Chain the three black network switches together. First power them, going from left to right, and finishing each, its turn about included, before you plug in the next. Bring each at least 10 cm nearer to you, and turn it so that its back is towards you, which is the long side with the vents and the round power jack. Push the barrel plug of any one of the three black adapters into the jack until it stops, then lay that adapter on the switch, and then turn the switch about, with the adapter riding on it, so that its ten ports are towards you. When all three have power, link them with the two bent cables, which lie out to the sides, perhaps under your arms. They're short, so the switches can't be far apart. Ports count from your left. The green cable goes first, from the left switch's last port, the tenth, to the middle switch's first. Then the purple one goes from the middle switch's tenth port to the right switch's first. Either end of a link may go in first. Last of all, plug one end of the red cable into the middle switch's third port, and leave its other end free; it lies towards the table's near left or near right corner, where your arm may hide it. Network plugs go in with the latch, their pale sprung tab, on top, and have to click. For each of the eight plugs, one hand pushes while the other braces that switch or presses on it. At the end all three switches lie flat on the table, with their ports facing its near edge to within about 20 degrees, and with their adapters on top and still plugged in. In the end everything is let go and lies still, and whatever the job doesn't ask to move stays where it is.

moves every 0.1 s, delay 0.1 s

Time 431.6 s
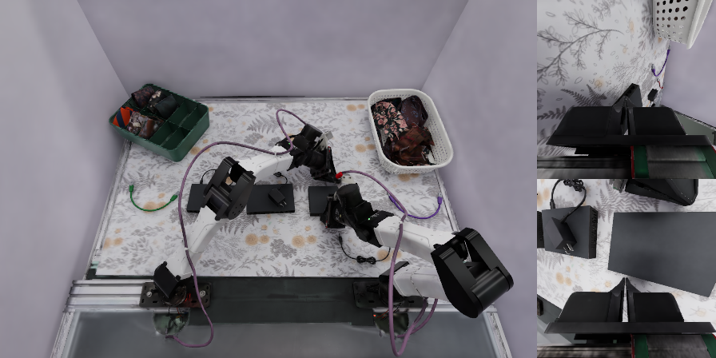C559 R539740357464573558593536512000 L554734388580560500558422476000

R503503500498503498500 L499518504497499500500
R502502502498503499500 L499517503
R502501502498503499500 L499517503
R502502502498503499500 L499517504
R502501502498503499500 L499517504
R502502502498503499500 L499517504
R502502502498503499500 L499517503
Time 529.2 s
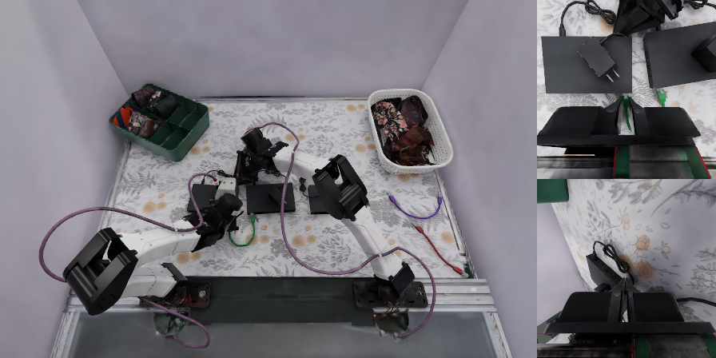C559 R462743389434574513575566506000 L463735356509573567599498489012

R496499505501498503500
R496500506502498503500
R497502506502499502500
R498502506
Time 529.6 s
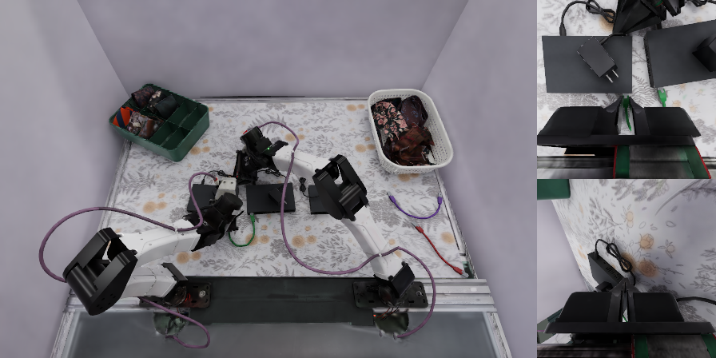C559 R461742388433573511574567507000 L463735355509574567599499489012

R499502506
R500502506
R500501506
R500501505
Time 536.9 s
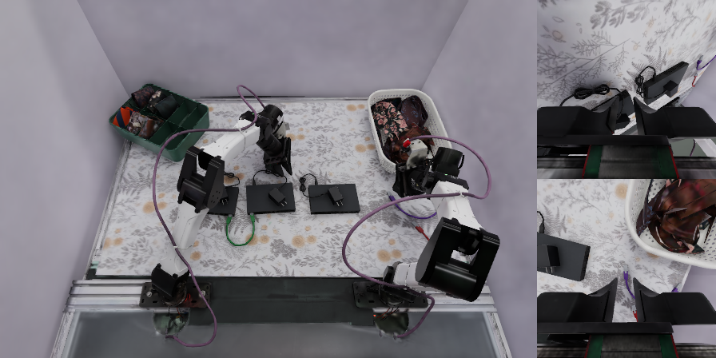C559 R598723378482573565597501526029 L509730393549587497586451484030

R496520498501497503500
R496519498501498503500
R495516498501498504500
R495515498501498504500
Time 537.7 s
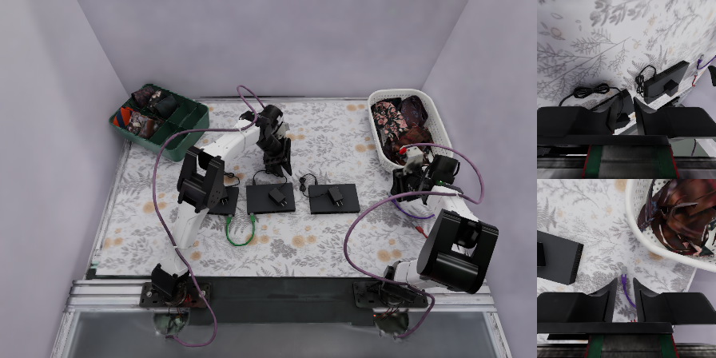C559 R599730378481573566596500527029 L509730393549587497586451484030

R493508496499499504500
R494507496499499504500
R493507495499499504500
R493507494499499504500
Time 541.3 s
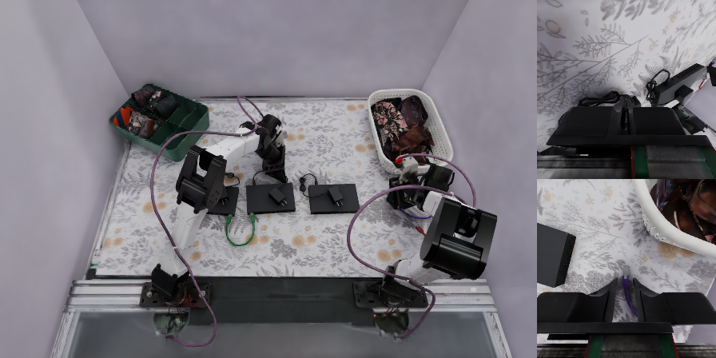C559 R598740377478572565595503530029 L508738391549587498586451485000

hold
hold
hold
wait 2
R501500499500501500470
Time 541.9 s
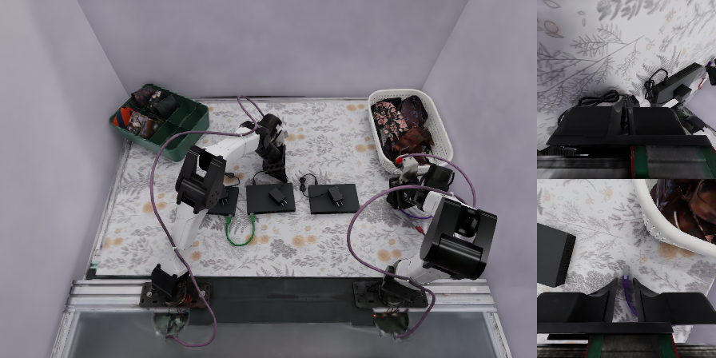C559 R598740377478572565595503530029 L508738391549587498586451484000

R500500499500501500470
R500500499500500500480
R500500500500500500490
R500500499500500500490
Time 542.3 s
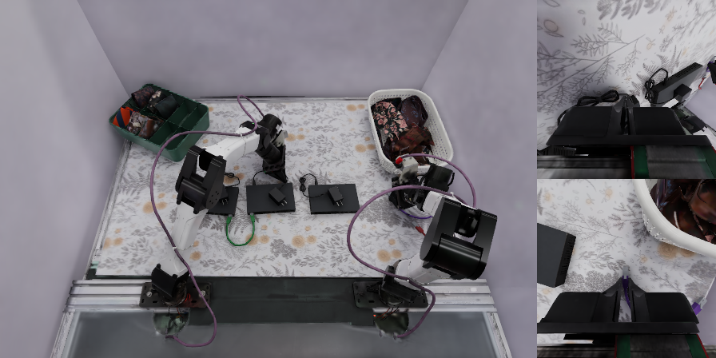C559 R598740377478572565595502530011 L508738391549587498586451484000

R500500499500500500490
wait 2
R497489497 L502501498
R494477494 L503502496
R484475484499502500490 L503503496
R476474477500504500490 L502503497
R469480471499505501490 L500503498
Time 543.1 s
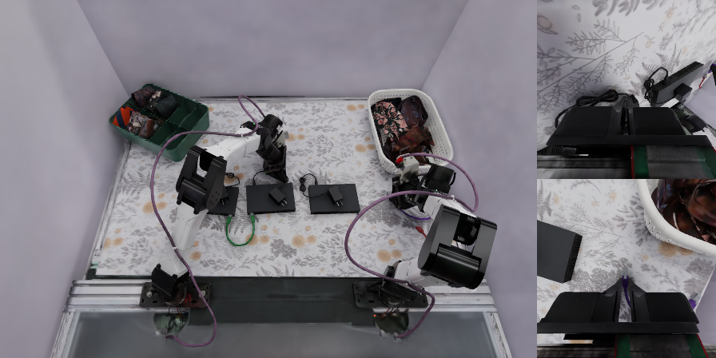C559 R595733375478571567595501530011 L509738390549587497586451484000

R466490464496506502490 L499502499
R469494463495508502490 L499503499
R470495463495509501490
R481498473495509501490
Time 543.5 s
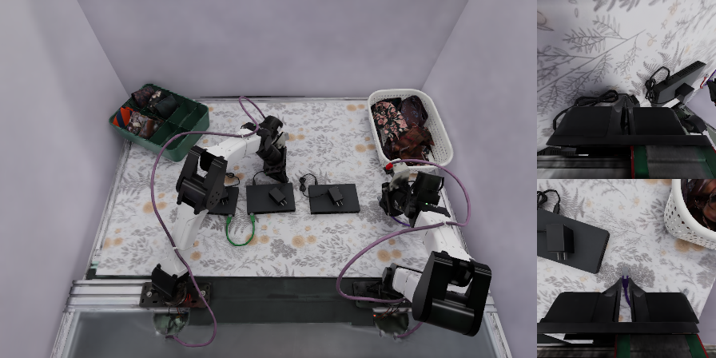C559 R583729365478570568596502529011 L509739390549587497586452484000

R483498473495510501490 L500498501
R483499471494511501490 L500497501
R476499465495510500490 L500498501
R469497466496510500490
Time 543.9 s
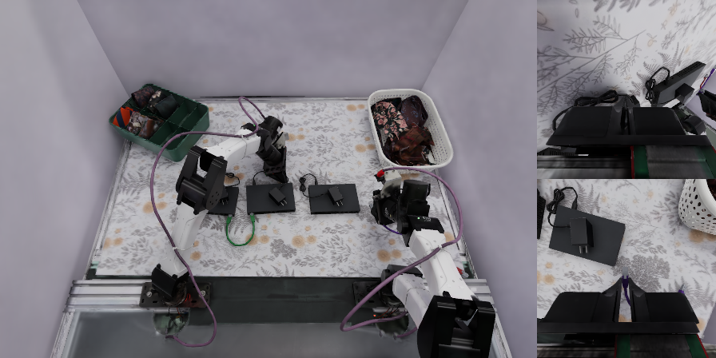C559 R574728358478570568596503527011 L509739390549587497586451484000

R470500470496512499490
R473504473494515499490
R475507481495518498490
R476507490497520498490
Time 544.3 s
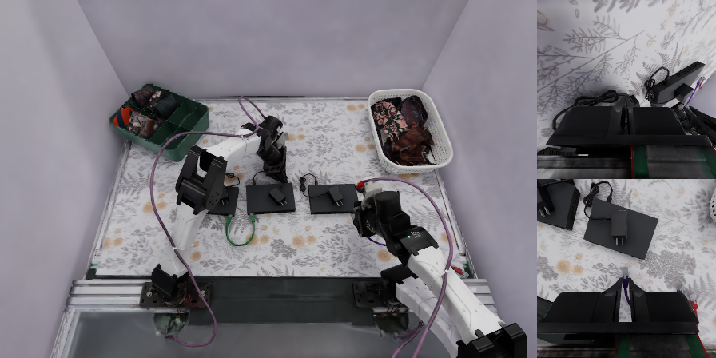C559 R559727348476572565595505530011 L509739390549587497586451484000

R475504499500521498490
R472502507502521499490
R466493515506520501490
R458484521510518504490
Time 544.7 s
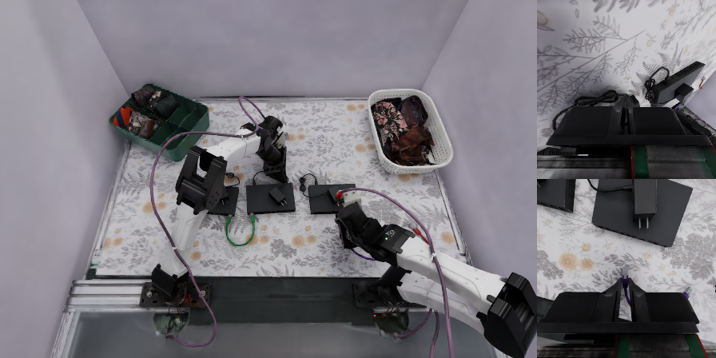C559 R551736341487580558597499523011 L509739390549587497586451484000

R452481525512517507490
R451484524512516507490
R451487523511515506490
R451490524510514506490
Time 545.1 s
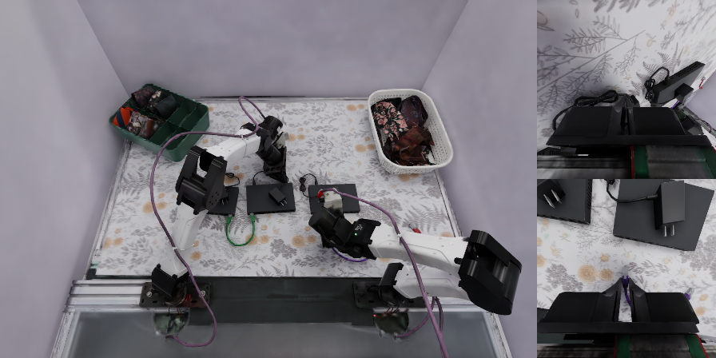C559 R538736344492579561599498515011 L509739390549587497586451484000

R452490525510512506490
R456491525510511505490
R465491522510510504490
R471490523509508504490
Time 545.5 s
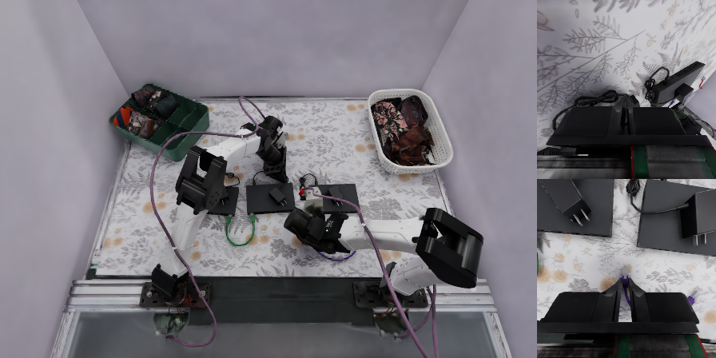C559 R525739347494577563600500509011 L509739390549587497586451484000

R477490524509508504490
R480490524508507503490
R482490523508506502490
R485489521508505502490
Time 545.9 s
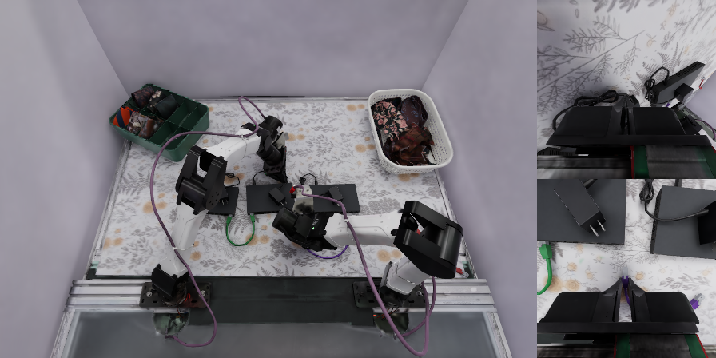C559 R520740350495577564600501507011 L509739390549587497586451484000

R490489521508505502490
R494489521507505501490
R495490523507505501490
R496491524506504500490
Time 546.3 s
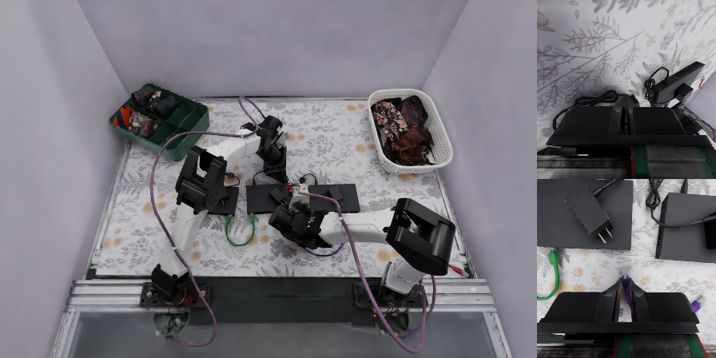C559 R518740352494576565600503505011 L509739390549587498586451484000

R496491521506503500490
R497491518506503499490
R498491514505502499490
R498491513505502499490
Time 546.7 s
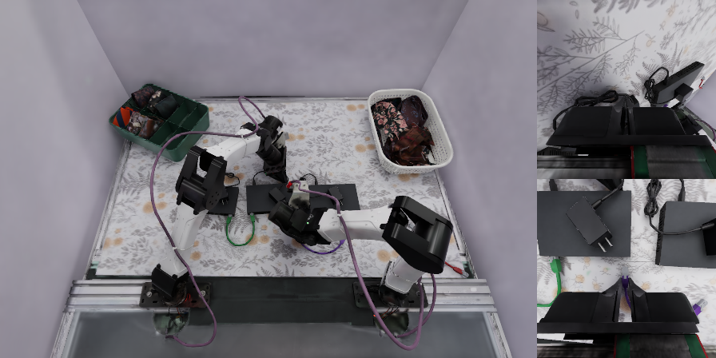C559 R517740354495575566600504504011 L509739390549587498586451484000

R498491512505502499490
R498491512505502499490
R498492511505502499490
R499493509504502499490
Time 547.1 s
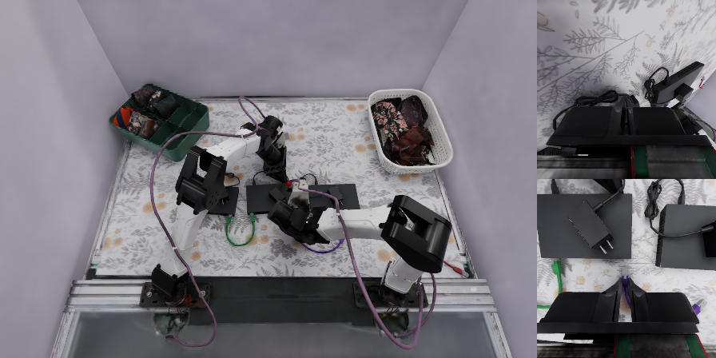C559 R517739356495574567600504504011 L509739390549587498586451484000

R501495506503502499490
R502497503
R502499501
hold
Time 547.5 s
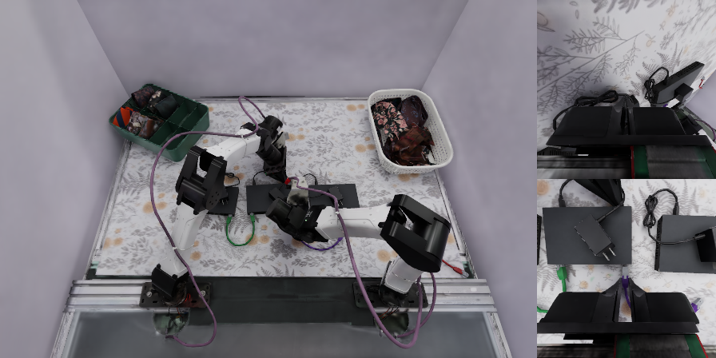C559 R517738358496572569600503502011 L509739390549587498586451484000

hold
hold
hold
hold
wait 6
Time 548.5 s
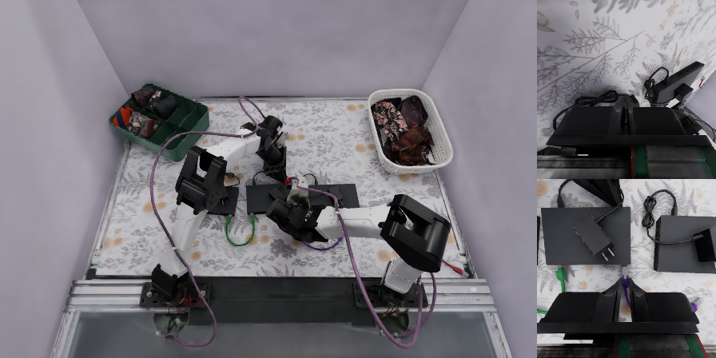C559 R517738357497572569600502502011 L509739390549587498586451484000

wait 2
R499500501
R499501504
R499501505
R499502506
R498502504
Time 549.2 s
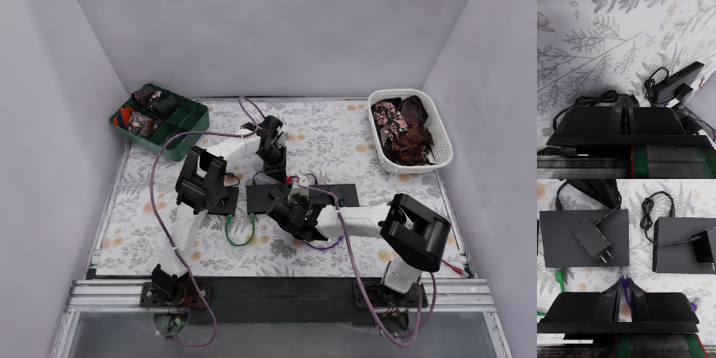C559 R518738359498572569600502500011 L509739390549587498586451484000

R496501502
R494498508503499502490 L500500499
R492495515505500504490
R491492521508502505490 L500501494498501500500
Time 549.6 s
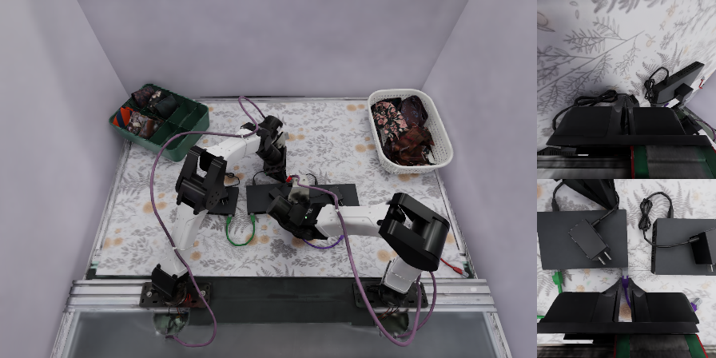C559 R518738359499572569600501501011 L509739390549587498586452484000

R489488526510503507490 L500501489495501500500
R487484529512504509490 L501502482492502500500
R486481532513505510490 L502502475489503501500
R486481532513505510490 L502503471488503500500
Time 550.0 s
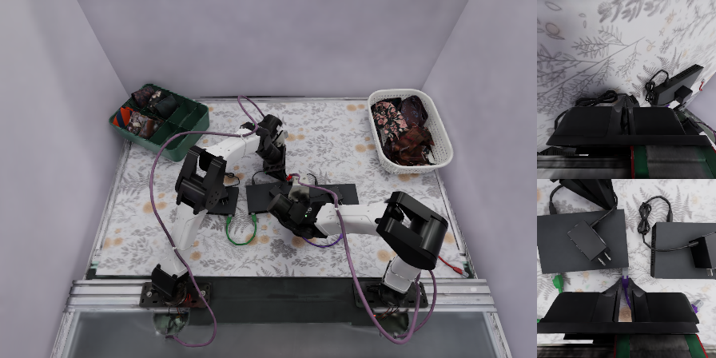C559 R518738362499571570600501500011 L508738392548588501586452484000

R485480531514505510490 L503504467487504500500
R485480529513505509490 L503505466486504500500
R485480528513504509490 L504505465486504500500
R485480527513505510490 L504505465486504500500
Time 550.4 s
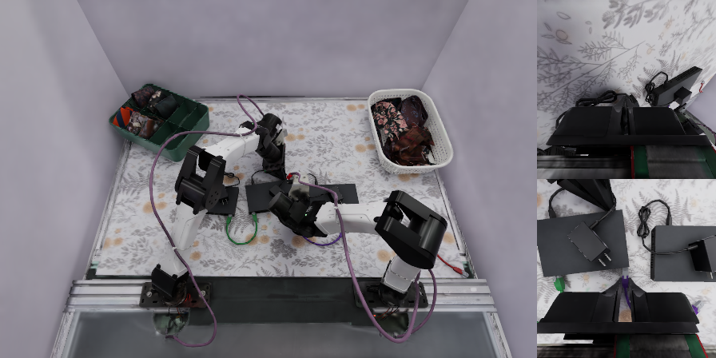C559 R518738363499571570600501499011 L508738393548588502587453484000

R486480527513505510490 L504505464486504500500
R486480527513505510490 L504505464486504500500
R486480527513505510490 L504505464486504500500
R487484520509503508490 L504504474490503499500
R489488514507501506490 L504503482493503499500
R490491510505500505490 L504502488496502499500
R490491509504500505490 L504502488496502499500
R491493505502499504490 L504502488496502499500
R492495502501498503490 L504502487495502499500
R493496500500498503490 L503502487495502499500
R493498497498497502490 L503502487495502499500
R494499496498497502490 L504502488496502499500
R494499496498497501490 L503502492496502499500
R494499496499497502490 L503502496496502499500
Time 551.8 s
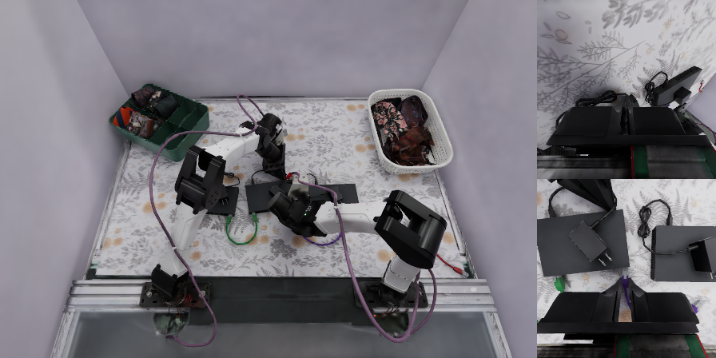C559 R518738362499571570600501500011 L508738393548587501586452484000

R494499497499497502490 L502502497496502499500
R494499497499497502490 L502502498497501499500
R494499497499497502490 L502506498497501500500
R494499497499497502490 L501508498497501500500
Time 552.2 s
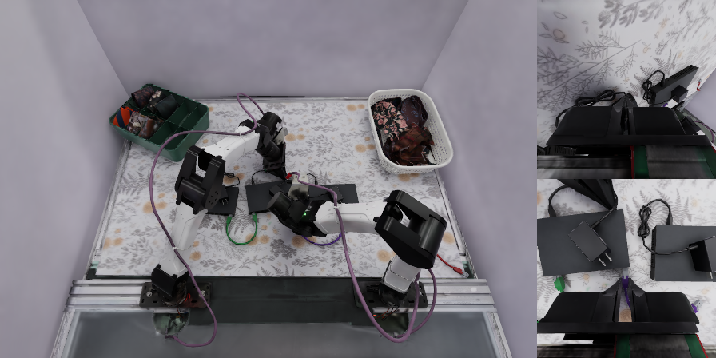C559 R518738362499572570600501500011 L509736393549587501586452484000

R494499497499497502490 L501508498497501500500
R495499497499498502490 L501508498497501500500
R495499498 L501508498497501500500
R496499499 L501508498
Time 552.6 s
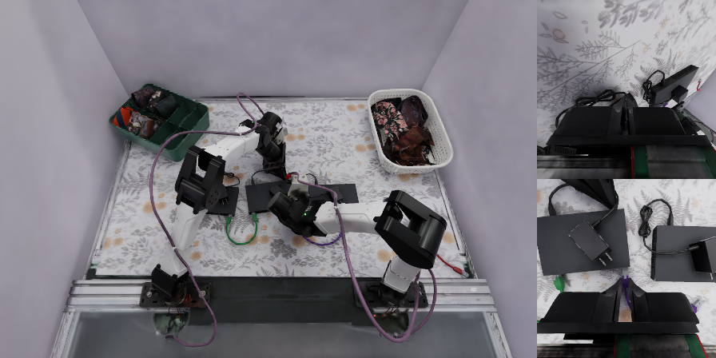C559 R518739362498573569600501501011 L509736393549587500586451484000

R498498500 L500507498
R500497502 L499507500
R500496503 L498505501
R501496503 L498504501
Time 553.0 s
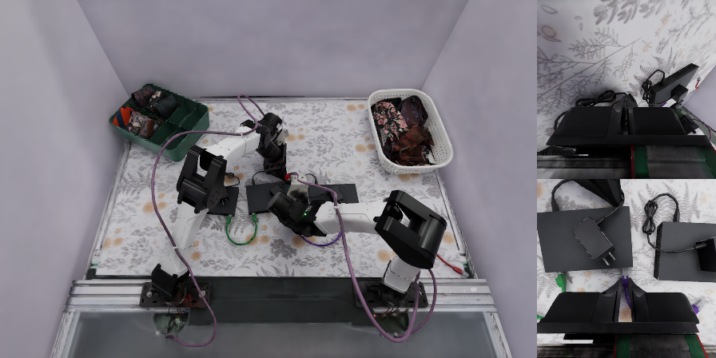C559 R517739361497574567600502503011 L509737392550586498585450485000

R501496503 L498503501
R501496503 L498503501
R501497503 L498502501
R501497503 L498502501
R500497503 L498502501
R500497503 L498502501
R500497503 L498501501
R500497503 L498501501
R501497503
R500497502
R500498502
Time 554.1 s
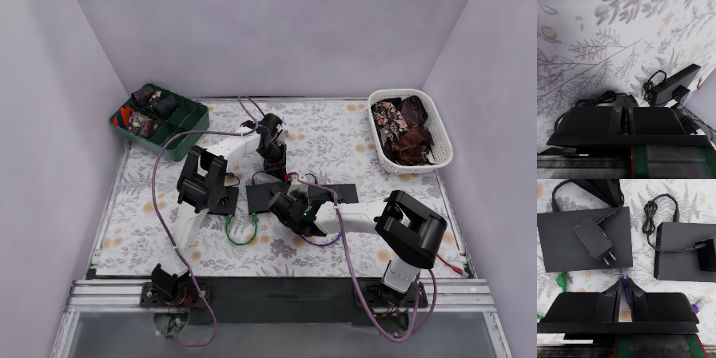C559 R517739361497573568600502503011 L509738392550587498586451484000

R500498502
hold
hold
hold
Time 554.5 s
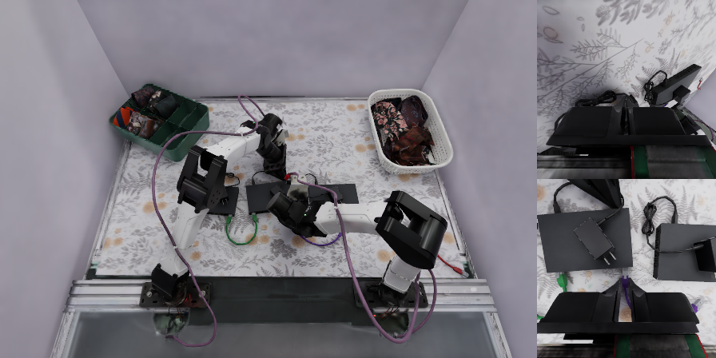C559 R517738361497573569600502502011 L509738392549587498586451484000

hold
R501500501500498501490
R502499502500496501490
R503499502501494501490
R505501502500493501490
R504503502499494501490
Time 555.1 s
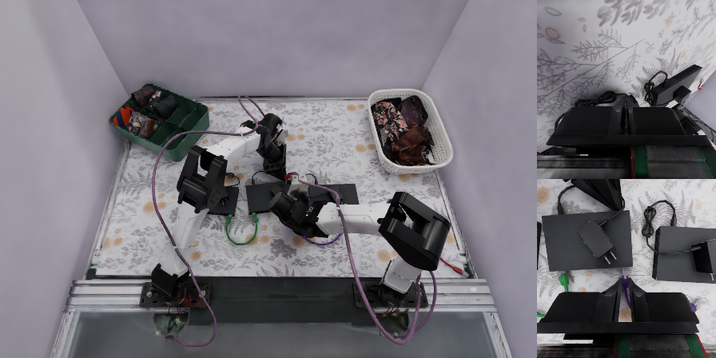C559 R517737362495571570600502506011 L509738392549587498586451484000

R503504502498495500490
R501505501498497500490
R501506500498497501490 L500499498
R501505500498498501490 L500499498
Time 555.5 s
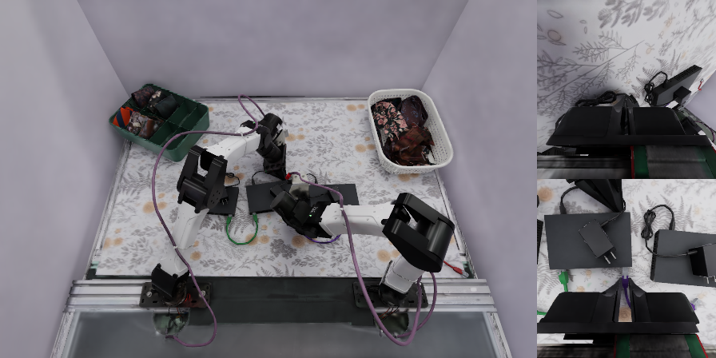C559 R518737362493571570600501508011 L509738393549587499586452484000

R501505500498498501490 L501500498
R501505500 L500499498
R501505500 L501500498
R500505500 L500499498
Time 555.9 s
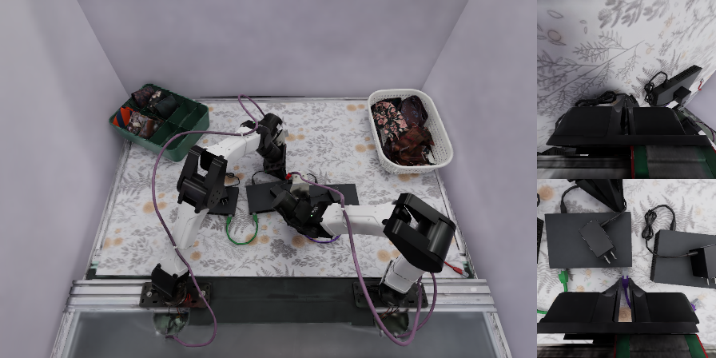C559 R518737362492571570600502509011 L509738393549587499586452484000

R500505500
R500505500 L501500498
R500505500 L500500498
R500505500 L500499498
R501505500 L500500498
R501505500 L500500498
R500505500
R500504500 L500499498
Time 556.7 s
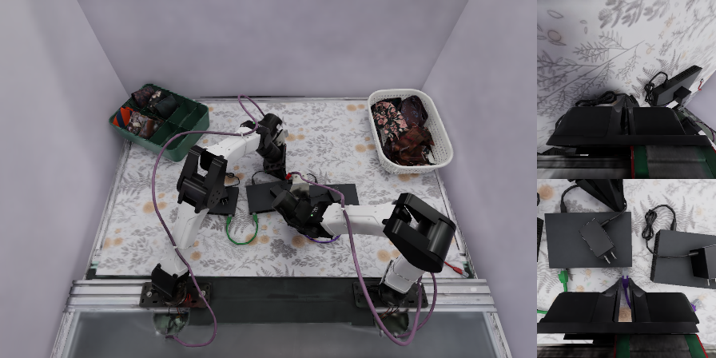C559 R518737362492571570600502510011 L509739393549587499586451484000

R500504500 L500499498
R500504500 L500499498
R502505498 L500499498
R504506496498498500490
R503505498 L500499498
R503505499 L500499498
R501503501
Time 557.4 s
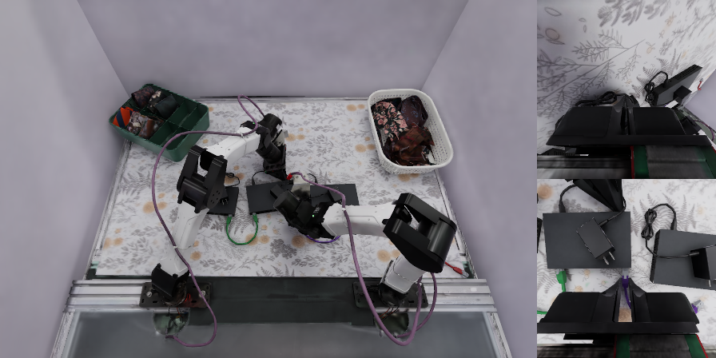C559 R519738363491572569599503510011 L509739392550587497586451485000

R499502501 L501498502
R499503500 L501497503
R499502500 L501497503
R498502499 L501497503
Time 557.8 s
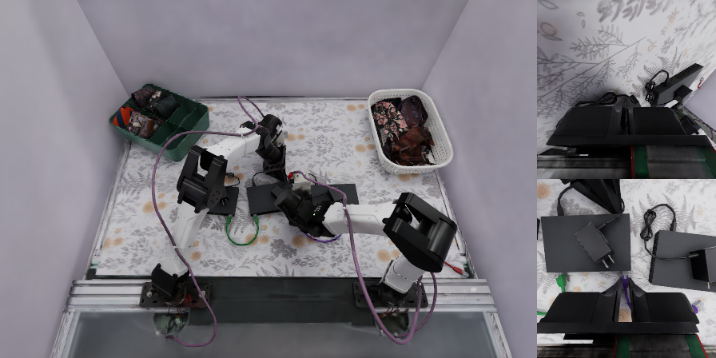C559 R519738363491572569599503511011 L509739391550587497586451485000

R498502499 L501498503
R498502499 L501498503
R498502499 L501498503
R498502499 L501498503
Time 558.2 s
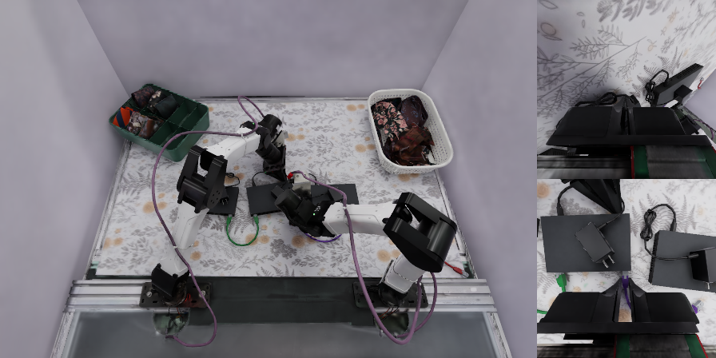C559 R519738363491572569599503511011 L509739391549587497586451485000

R498502499 L501498503
R498501499 L501499503
R498501500 L502499503
R499501500 L502499503
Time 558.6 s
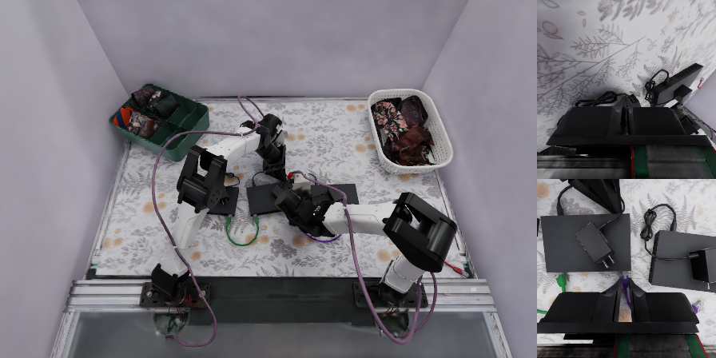C559 R519738363491572569599502511011 L509739391549587497586451485000

L501499503
L501500503
R499501499 L502500503
R499501499 L501500503
L501500502
L501500502
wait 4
R497496508503502502490 L500500501
R495491516506503504490 L498500500
R493487522509505506490 L499501491497501500500
R491483527512506509490 L500502481492502500500
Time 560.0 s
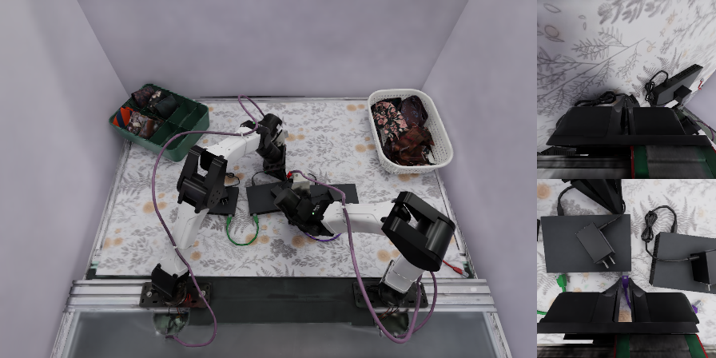C559 R518738364491572569599503510011 L509739392549587498586451484000

R491481528513506509490 L500502472489503500500
R491479527513506509490 L501502465486503500500
R491479526513506509490 L501502461484504501500
R491479526513506509490 L501502459483504501500
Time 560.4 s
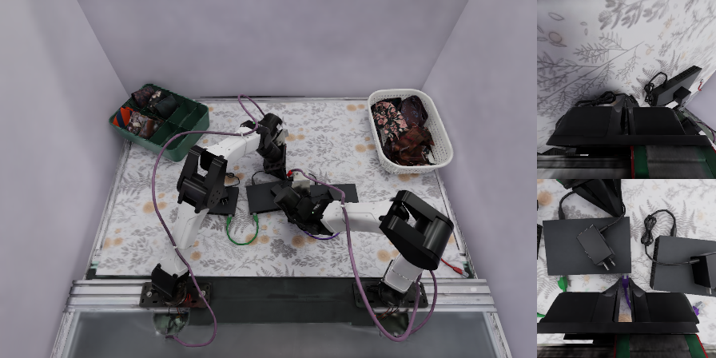C559 R518738365491571570599504510011 L509739393549587499586451484000

R491479526513506509490 L501503459483504501500
R491479526513506509490 L500502459483504501500
R491479526513506509490 L500502459483504501500
R491479526513506509490 L500502459483504501500
R491478526513506509490 L500502459483504501500
R491479526513506509490 L501502459483504501500
R493483521510505507490 L499502472488503500500
R494486517508504506490 L498501482493502500500
R495488513507503504490 L498501490496501500500
R495489513506502504490 L498501491496501500500
R497492508504501503490 L498500492497501500500
R498494504502501501490 L498500493
R499496501501500500490 L498500494
R500498499500499500490 L498500495498500500500
R501499496499499499490 L498500496
R502500495 L497500496
R502500495498499499490 L496500498
R502500495 L496500501
R502500495 L496500502
R502500495 L496500502
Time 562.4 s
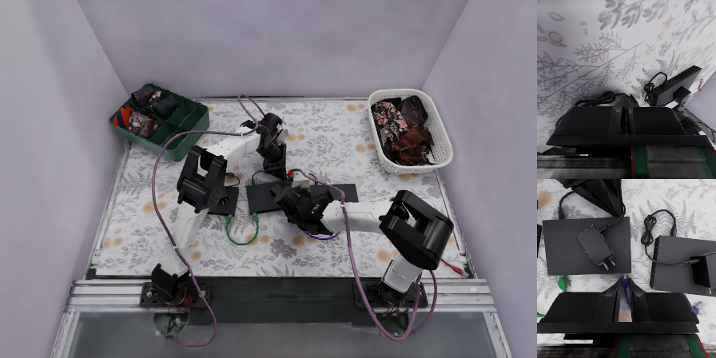C559 R518738365491571570599503510011 L509737393549587499586451484000

R502500495 L495504502
R502500495 L495506502
R502500496 L495506502
R502500496 L495506502
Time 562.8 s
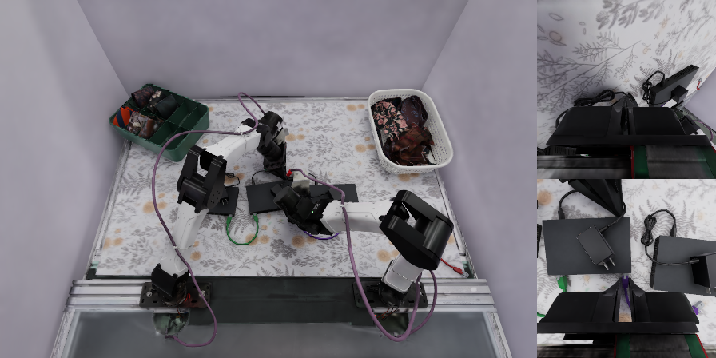C559 R518738365491571569599503510011 L509737393549587498586451484000

R502500496 L496506502
R502500496 L496506501
R502500497 L497505500
R503500498 L497502501
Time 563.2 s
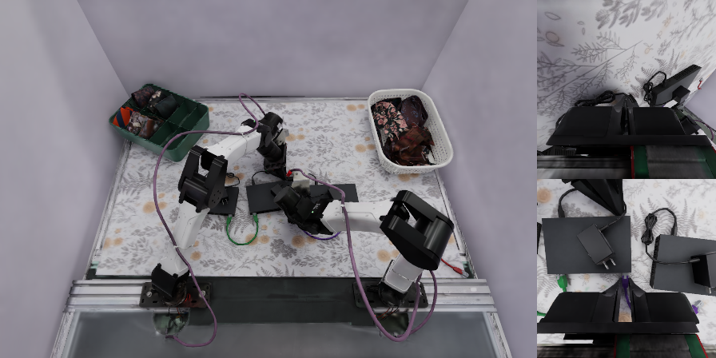C559 R518738365490572569599503510011 L509738393549587497586451484000

R503501499 L498500502
R503501499 L498500502
R502501500 L498500502
R503501500 L498500502
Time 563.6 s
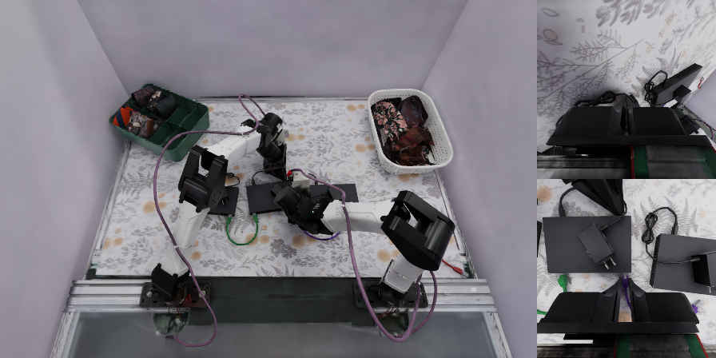C559 R518738364490572568599503511011 L509738392549587496586451484000

R503501500 L499500502
R502501500
R502501499
R502501499
R502501500
R503501500
R502501500
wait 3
R502501501
hold
R501500500500500500519 L497496502
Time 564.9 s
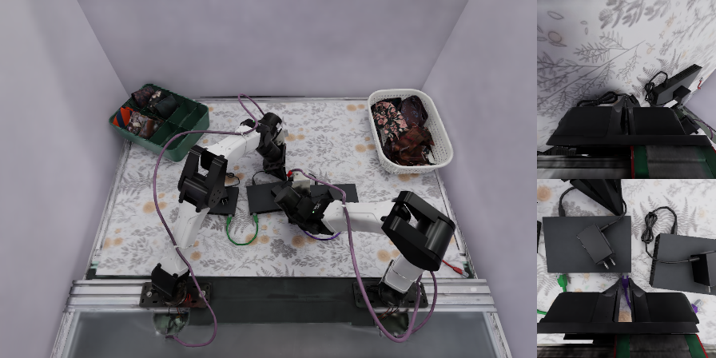C559 R518738364490572568599503511011 L509738393549587497586451484000

R500500500500500500519 L493492504
R500500499500500500518 L488483507
L484474509
R500493492 L491463507
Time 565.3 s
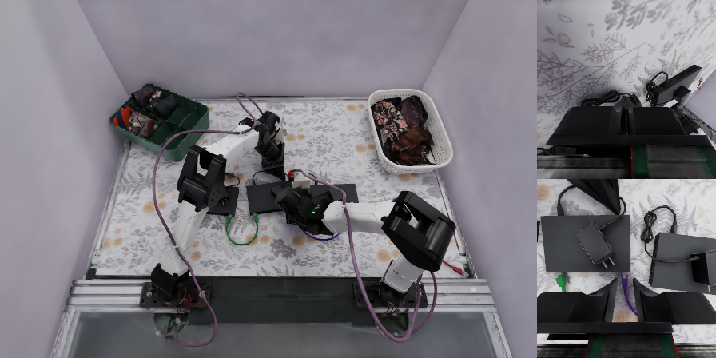C559 R519738364490573568599503511030 L506736395549587497586451485000

R502487485 L499457502500500499500
R503481482 L518464494500500497500
R502479483 L532473488500499496500
R504481486 L543480485501498495500
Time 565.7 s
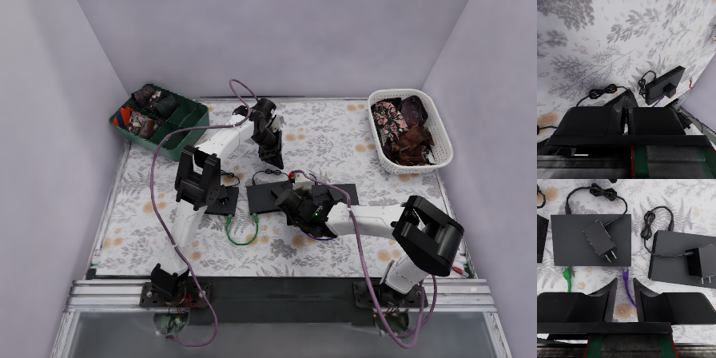C559 R518733360489571569599505512030 L507727399551586501585450485000

R504489491 L540483486501498495500
R509486495499500499500 L546483491503498493500
R512480498 L546484496505496492500
R517474500500498501500 L551484498506495491500
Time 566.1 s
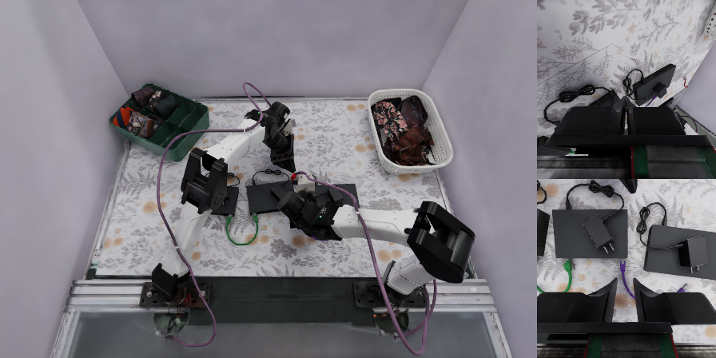C559 R521729357490572569599503511030 L518726394554584501584447485000

R514480499 L542486501505495492500
R525490498498495498500 L546491498505496492500
R533501494496492496500 L547496499505495492500
R542504492495491495500 L552501500506494492500
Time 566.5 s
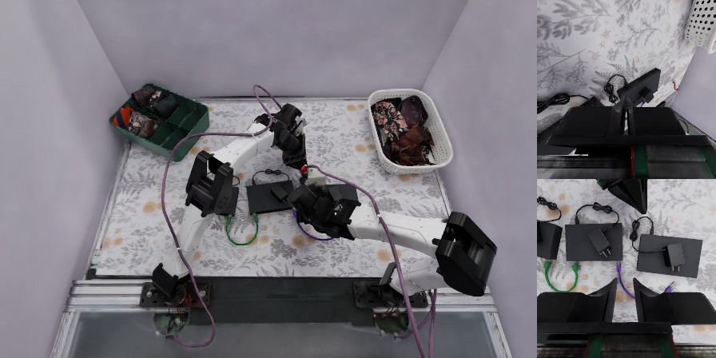C559 R528722358488570571599505511030 L529724393559581506580442485000

R529501494496491497500 L542503500505495494500
R526501494497490498500 L535509500504496495500
R528507493497488497500 L528512501503496495500
R538511492496488497500 L525515503503496495500
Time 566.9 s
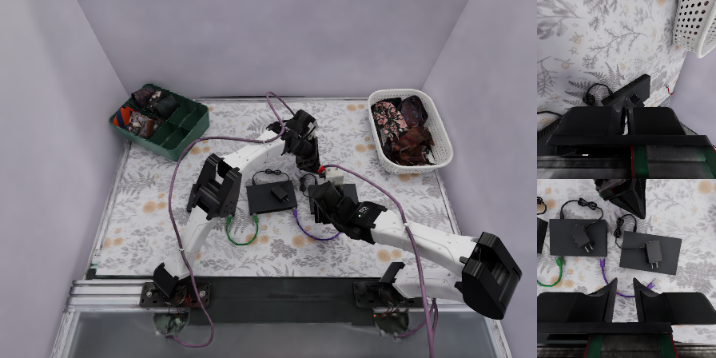C559 R540722357487570570599503515030 L539726392563577510578439484000

R537511494497488498500 L518515502502497497500
R528512495498486499500 L514513499
R520516494497486499500 L511508497
R513516494497486499500 L509504496
